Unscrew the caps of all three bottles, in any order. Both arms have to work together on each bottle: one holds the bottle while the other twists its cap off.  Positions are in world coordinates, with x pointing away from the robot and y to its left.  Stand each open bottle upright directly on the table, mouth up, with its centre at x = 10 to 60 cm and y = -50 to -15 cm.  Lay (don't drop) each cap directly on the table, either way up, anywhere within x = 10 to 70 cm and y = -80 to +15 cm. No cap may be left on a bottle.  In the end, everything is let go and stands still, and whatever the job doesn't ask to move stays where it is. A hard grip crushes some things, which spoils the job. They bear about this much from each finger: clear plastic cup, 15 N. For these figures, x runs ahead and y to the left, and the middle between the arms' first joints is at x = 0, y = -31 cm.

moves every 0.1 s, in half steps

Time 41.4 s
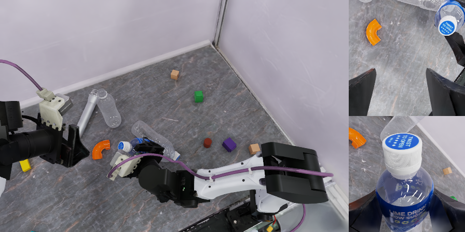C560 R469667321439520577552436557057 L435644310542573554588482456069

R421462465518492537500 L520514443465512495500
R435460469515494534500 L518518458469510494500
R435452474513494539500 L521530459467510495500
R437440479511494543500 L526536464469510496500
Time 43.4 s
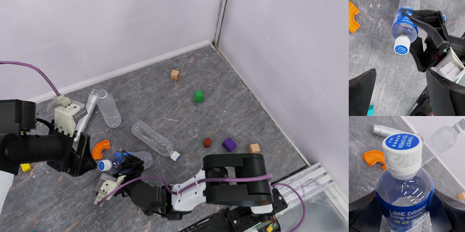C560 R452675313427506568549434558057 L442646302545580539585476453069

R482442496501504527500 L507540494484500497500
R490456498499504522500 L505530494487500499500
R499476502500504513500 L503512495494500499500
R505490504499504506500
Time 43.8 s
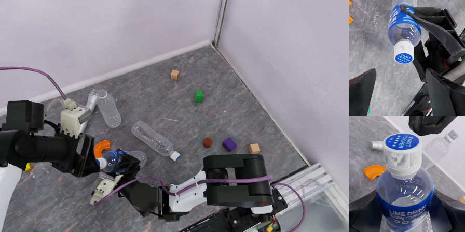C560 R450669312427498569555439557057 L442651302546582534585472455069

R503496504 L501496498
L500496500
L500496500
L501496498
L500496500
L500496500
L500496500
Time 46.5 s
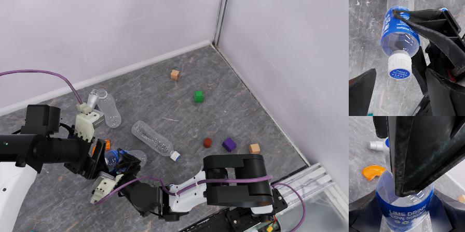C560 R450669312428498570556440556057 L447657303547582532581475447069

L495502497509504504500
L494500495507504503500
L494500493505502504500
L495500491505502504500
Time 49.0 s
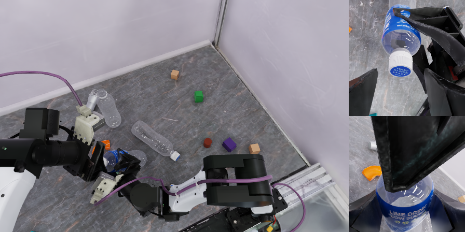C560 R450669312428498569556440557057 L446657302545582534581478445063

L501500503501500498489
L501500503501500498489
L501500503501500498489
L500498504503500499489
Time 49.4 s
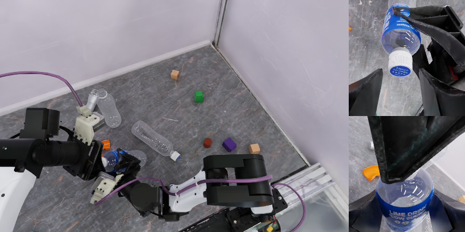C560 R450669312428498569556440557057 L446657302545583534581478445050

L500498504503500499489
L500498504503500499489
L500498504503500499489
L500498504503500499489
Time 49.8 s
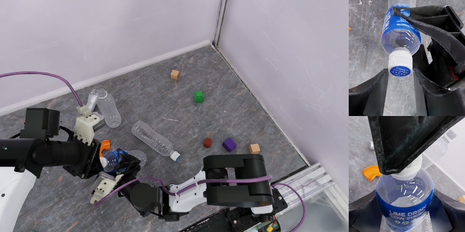C560 R450669312428498569556440557057 L446657302545583534581478445032

L500498504503500499489
L501498503501500498489
L501498503501500498489
L501498503501500498495
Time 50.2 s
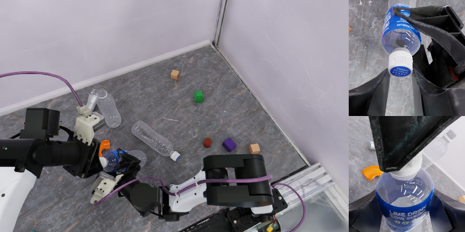C560 R450669312428498569556440557057 L446657302545582534581478445029

L503498504501500498495
L501498503494488493495
L502496501486474487505
L502496501464436472500
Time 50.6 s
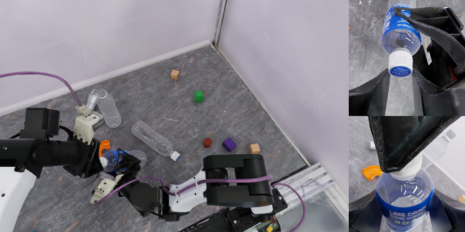C560 R450669312428498569556440557057 L446657302546582534583475450029

L502496501445402457500
L502496501429376444500
L501494503422362439500
L501496503418356439500
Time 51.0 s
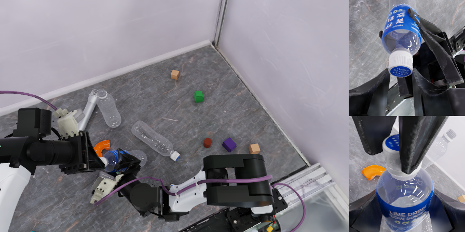C560 R450669312428499570556439557057 L447657302548581534585447507029

L501496503416354439500
L497494501430378452500
R498494499 L494488499445402463500
R498492499 L493484497456422475500
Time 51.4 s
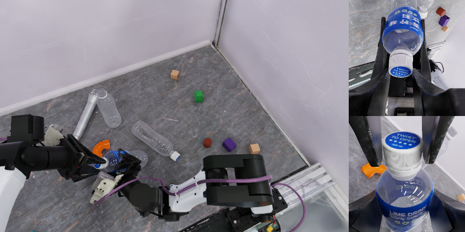C560 R450670312429500570555438556057 L447658302549581533551443565029

R498490499499498506500 L491484496464434479500
R498492499 L491486496452414471500
R498494499 L491490496437390459500
R497496496 L488490492441394461500
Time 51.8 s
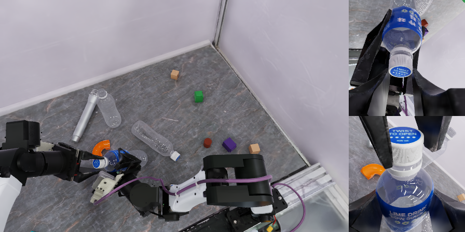C560 R450669312429499570556439556057 L447656303549580535513454588029

R497496496 L486488491446410468500
L481480489455426474500
L476474484459436479500
R502506501 L477480483469452486500
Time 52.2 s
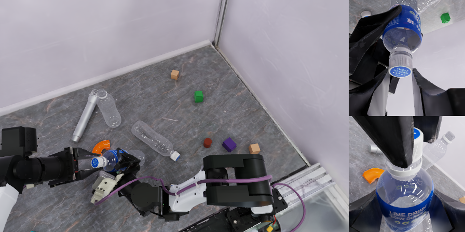C560 R449668312427496569557441557057 L446654302549580534478473594029

R504508502 L479484484479466492500
R505510503501504494500 L482488487487478499500
R505510503501504494500 L484492488490486502500
R505510503501504494500 L485494489494490504500
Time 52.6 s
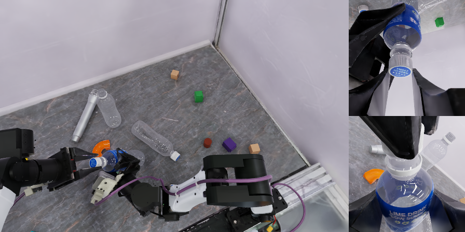C560 R449668312427496568557441557057 L445653302549580534469479593029

R504508502501502494500 L485494489496490505500
R504508502 L487494490496492505500
R504506502 L491494491497496505500
R504506502 L494498495
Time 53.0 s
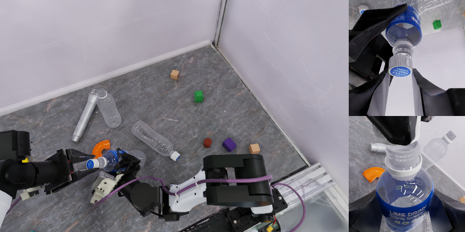C560 R450669312428498569556440557057 L444652300547581534466481592029

R502504501
L498498504
L500496504
L499494506
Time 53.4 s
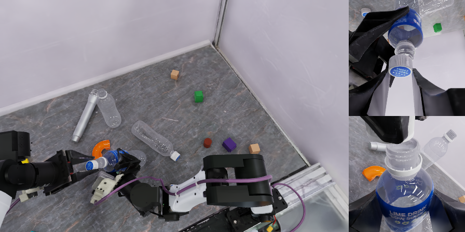C560 R450669312428498569556440557057 L443653300546582533466482592029

L502494505
L500496504
hold
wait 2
R499500497496496505500 L486506498498502504500
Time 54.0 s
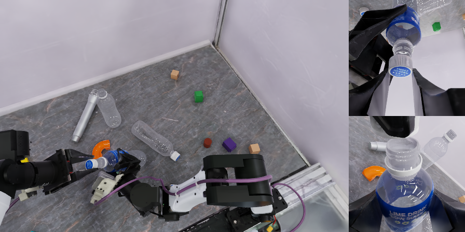C560 R450669312428498569556440557057 L443652300546582534466480592029

R497500496491494509500 L470508493496504509500
R493500492483488517500 L455534492491506518500
R493500488476482522500 L446562492486508524500
R490496484473480525500 L451578490482510525500
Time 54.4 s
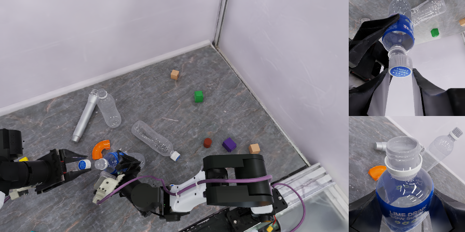C560 R449670311426499567556444561057 L438653300541584534468478592029

R487488485471478528500 L450588490481512526500
R484480488470480530500 L448592489480514528500
R484480488470480530500 L446598488479516530500
R478482485469478529500 L446606488477516529500
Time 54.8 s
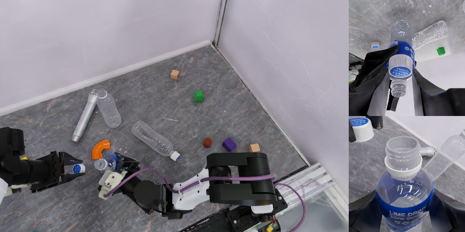C560 R448670309421499561556457571057 L431663301532591526475481595029

R475482484468476531500 L446610488478516527500
R475480484469478529500 L450604488479514526500
R475478484465478532500 L454606485478516527500
R473474483464476534500 L456608486478516527500
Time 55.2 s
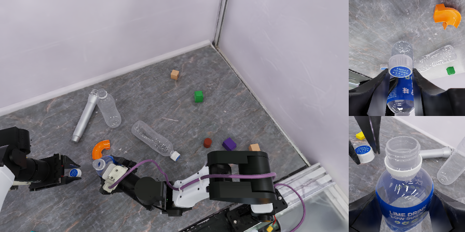C560 R445671307416499555553473580057 L424675301522596517484486598029

R476474486468480531500 L463596485480514524500
R478478490471482528500 L462600482478516527500
R480482491476484527500 L462598482477518529500
R484484492480486524500 L466586482479516526500
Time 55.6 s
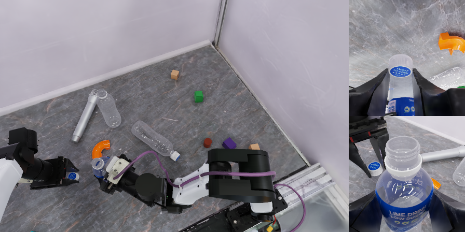C560 R442670305412498548548490587057 L418688302510599509492492599029

R487498494487490518500 L472586480481514522500
R490512498490494513500 L479578479483512518500
R492520498493496510500 L486566478484510515500
R496524500494496508500 L492564479486508511500
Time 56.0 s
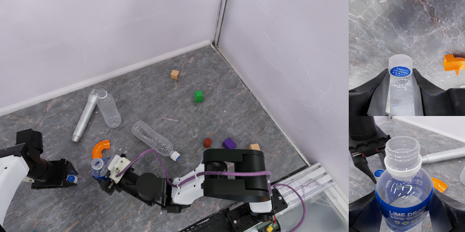C560 R441672305412496546547495588057 L414696302503600505496496600029

R497520501496496509500 L499558479488506507500
R498518499497496507500 L504556478489506506500
R500516500497498507500 L506548478489506504500
R499514502497498505500 L507544477489506504500
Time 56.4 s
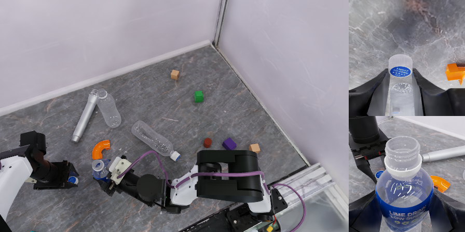C560 R441674305411495546546495589057 L413700302502600504498496600029

R501514503497498505500 L507544477489504504500
R501518503496498505500 L507546477488504503500
R502520501496498505500 L507548475488504501500
R502524501 L507548475488504501500
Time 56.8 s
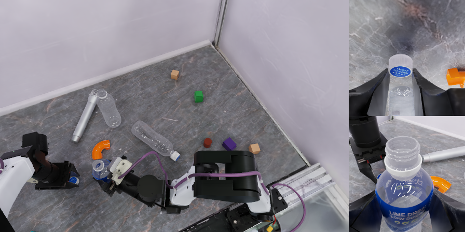C560 R440675305411494546546496589057 L413703302501600504498496600029

R502522501 L508540473488504501500
R504522502 L507534475488502501500
R504522502 L507530475488502501500
R504522502 L508528473488502501500
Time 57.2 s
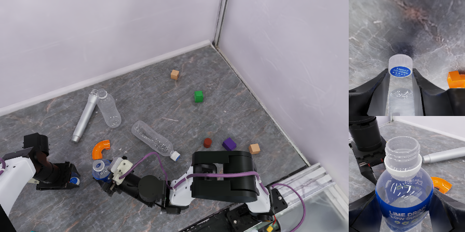C560 R440675305412493546546497589057 L413704302501600504498496600029

R504524502 L508528473488502501500
R504522502 L509528471488502501500
R502522501 L507524475488502501500
R502522501 L505514485493502501500
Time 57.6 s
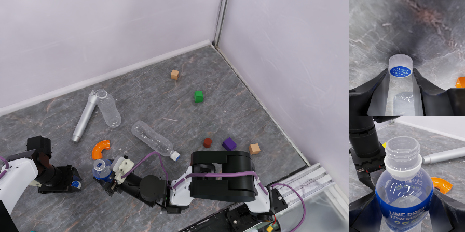C560 R441675305412491546546499589057 L414707300501600501499499600029

R500522500499498493500 L502506492
R501520498499498493500 L502506492
R501520498500498491500 L502506492
R501520498500500491500 L502506492
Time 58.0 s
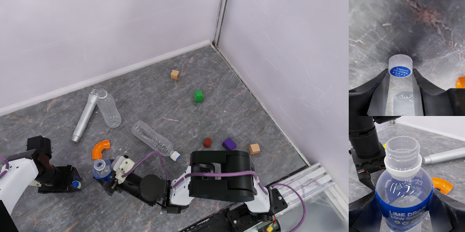C560 R440675305411491545546500589057 L414707300501600501499499600029

R501520498500500491500 L502506492
R501520498500500491500 L502506492
R501520498499500493500 L502506492
R501518498499500493500 L502506492
R501518498499500493500 L502506492
R501518498499500493514 L502502492
R501518498499500493512 L501498494
R501518498501500494526 L501498494497502501518
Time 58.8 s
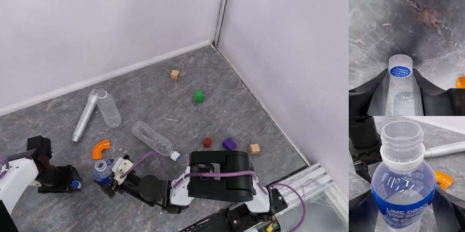C560 R441681305411499545545496589070 L414707300501600501499499600031

R498490499501500503516 L501498494497502501518
R493446501502500519512 L500498496497502501515
R490430502503500526500 L500498496
R490430502503500526500 L500498496
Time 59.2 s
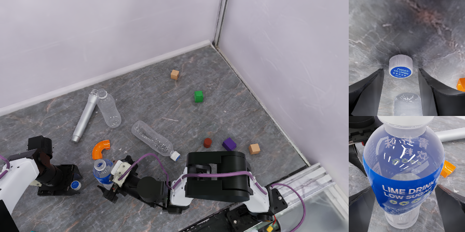C560 R442686305411504545545494589084 L414707300500600500500500600046

R491432500502500523500 L502496496
R491438500503500521500 L501496498
R511440492500500513500 L500478500
R530448483499500506500 L501460503
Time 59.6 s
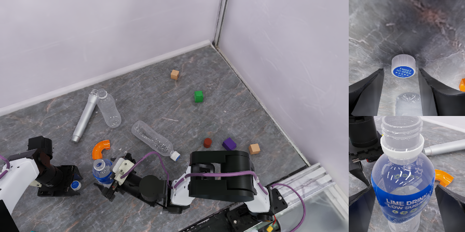C560 R442677305411495545545498589084 L414707298501600498500502600046

R555458473497502496500 L505434518503502504500
R574478464493502486500 L509410537507506508500
R559510468494502480500 L507416541512506508500
R554532475492502474500 L516424552514510513510
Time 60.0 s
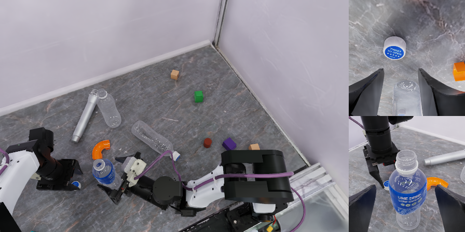C560 R450664300410490544544501590084 L416700302499600498504502600048

R550550479491502472500 L522434557513512515510
R558560476491500467500 L528432577517516519507
R556558471489498471494 L535436589519518520510
R550558468488496474494 L535452585517516521510
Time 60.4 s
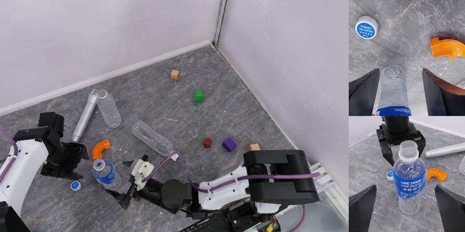C560 R456663296409497542542502591081 L422691312491599506516495599062

R548570467486494474493 L532462582512514521507
R538574476489496473500 L522472561510508516500
R540576472487494472494 L523468564514508518510
R541574469486492474495 L528464564517508517510
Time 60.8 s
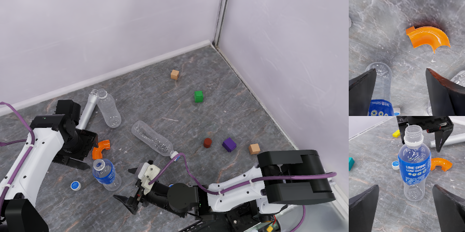C560 R461666292408503539539505592074 L427688320484598510525494597071

R548580459484488473500 L538456580519512520507
R540574466488490474500 L534462569517508515500
R541576464486490474495 L541466559517508517510
R545576461486488474495 L546470548514506518510
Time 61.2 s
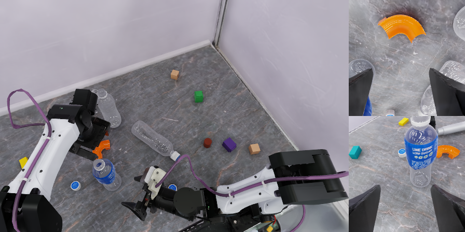C560 R466670287406509534535509593070 L435684329478596518534490594081

R555582453485486471500 L559468552517508521508
R546574462488488474500 L550470548517506517500
R546574464488490474500 L555478533517504517500
R545578466487490472500 L555482524517502517500
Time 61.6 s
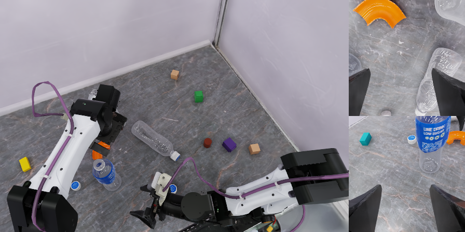C560 R471674281405515527529514595068 L446683333472593524542490590085

R552582460488488470500 L568482525517502519500
R546572468490490473500 L556482526517502515500
R545572470490490473500 L563486521517502515500
R548576469489490473500 L560490513517502515500
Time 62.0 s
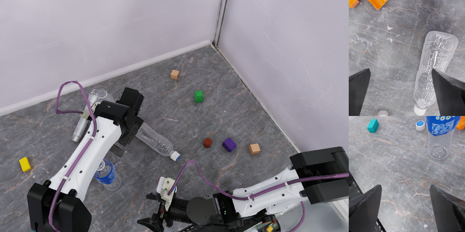C560 R475677276404520521524519595068 L458683333467590528549490587085

R552580465489490471500 L568490514518502517500
R545574470490492473500 L554488517518500513500
R546572473490492473500 L564492515518502513500
R548574474490492473500 L561494511518500513500
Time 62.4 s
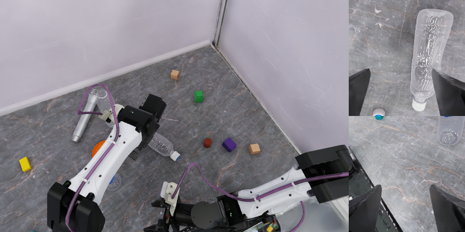C560 R479680271404525514521523595068 L469685332463587533554491584085

R552574469490490473500 L567494514520502514500
R548570474492490474500 L556494513519500511500
R543568478494492475500 L551494509517500510500
R541564484496494476500 L539492512518498509500
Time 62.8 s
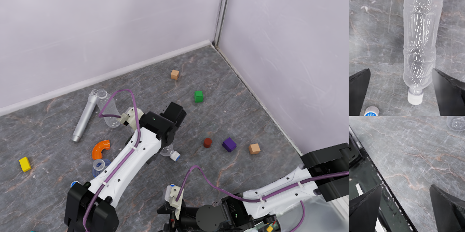C560 R483684267405529508517528595068 L479687331459583538559492580085

R541564484496494476500 L533490515518498509500
R539560487498494477500 L528490515517498506500
R536558490499496478500 L526488515515498505500
R534558494499496478500 L521486516516498503500
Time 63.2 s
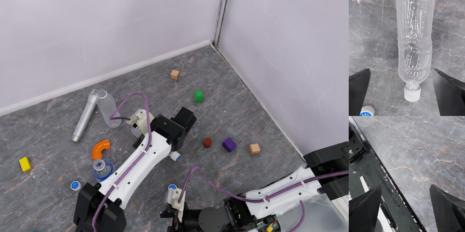C560 R486685264405532505515530594068 L484689330457580541561492579085

R534558494501496478500 L518484517516498503500
R532556497501498478500 L517486517514496502500
R530554497501498478500 L518486517514496502500
R530552497503498479500 L519488516514498502500
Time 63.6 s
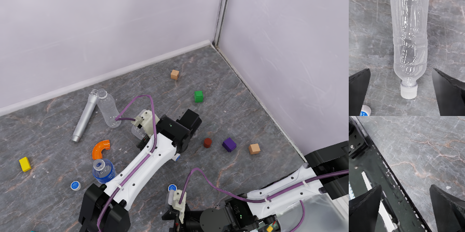C560 R487686263406533503514532594068 L487690330456579543562492578085

R529552498503498479500 L513486515513498501500
R526550501504498482500 L507484514513496500500
R525550503504500482500 L501482516512494499500
R524550505504500482500 L499484517512494499500
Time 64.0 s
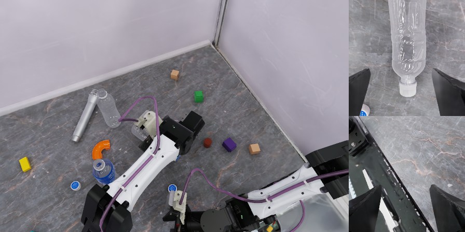C560 R488687262406534502513532594068 L488690330456578544563492577085

R522548504504500482500 L499484517512494499500
R522548506506500483500 L500484518512496499500
R520544505506500483500 L499484515510496498500
R516534503504500486500 L502486514508496497500
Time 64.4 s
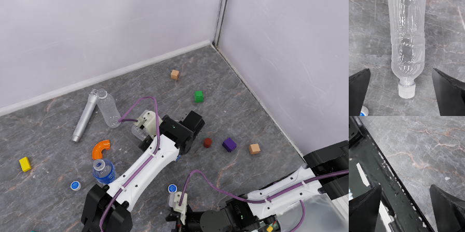C560 R490690263408538502515531594068 L487689331455577545562491578085

R508518502502500492500 L503488512506498496500
R504506502 L503494508
hold
L498504499
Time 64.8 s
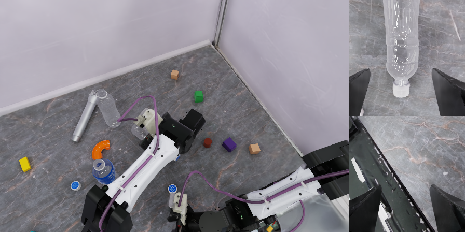C560 R491693263409542502516529594068 L488687332456576547561487578085

L498504499
L499506497
L499504497
L499504497
L499504497
L500504496
L500504496
L499504497
L499504497
L499504497
L499504497
L499504497
hold
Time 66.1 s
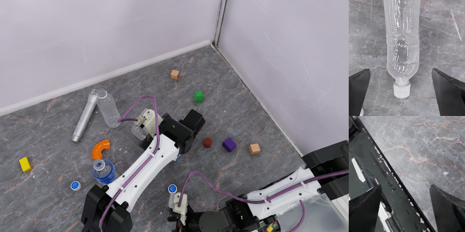C560 R491693263409542502515529594068 L488688332456576547561487578085

hold
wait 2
L491524514
L483546527
L484544525
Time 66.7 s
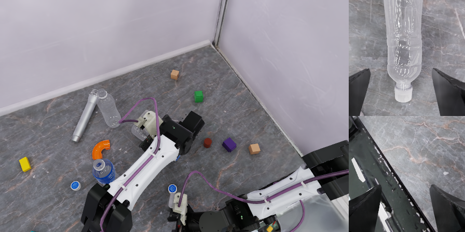C560 R491693263409542502515529594068 L487691333455576547562489578085

L479544535
L481544535
L486544531
L485546526
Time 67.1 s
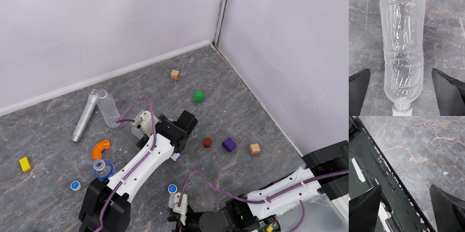C560 R491693263409542502515529594068 L484696336455576547561488578085

L489538524
L492532521
L493526519
L496522514
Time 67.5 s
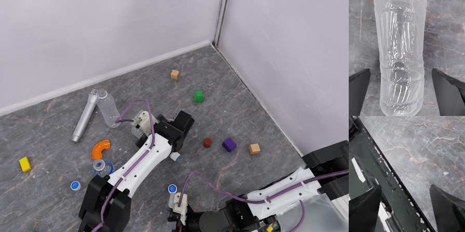C560 R491693263409542502515529594068 L482701339455576547561488578085

L495524511
L494524513498502499500
L492526512
L490524511
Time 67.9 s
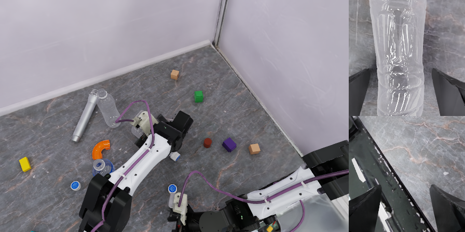C560 R491693263409542502515529594068 L482703340455575548562488578085

L492518507498502499495
L495512506499502497495
L498508504499502497492
L498506504500500496492
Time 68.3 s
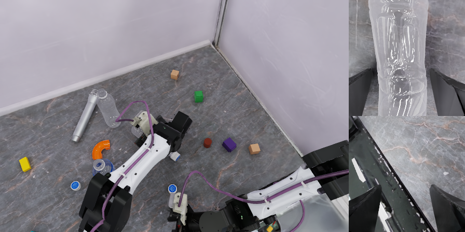C560 R491693263409542502515529594068 L481705340455575548563489577079

L497506505500498496492
L499506506501498494492
L501504507501496494492
L501504507501496494492
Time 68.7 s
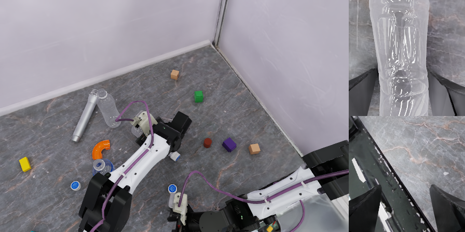C560 R491693263409541502515529594068 L481705340455575548564490576068

L502504505503496495492
L502504505503498495492
L504504506503498495492
L503504504502498496492
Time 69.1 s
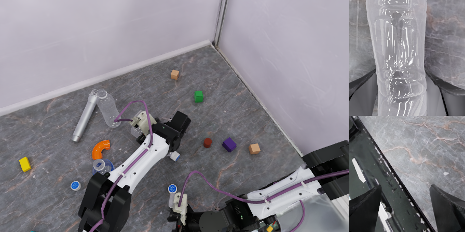C560 R491693263409541502515529594068 L480705341455576547563489577056

L503504504502500496492
L504502502501500498492
L504502500501500498492
L504502500501500498492
